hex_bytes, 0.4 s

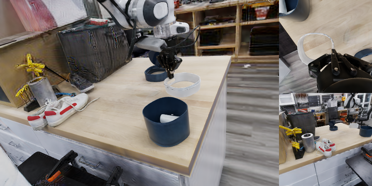R 62 332 728, -1 100 1, -57 -1 82, 2. Camera 431, -10 47 88, 98 21 0

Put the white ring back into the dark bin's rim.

7FF8015C5800800800FFF
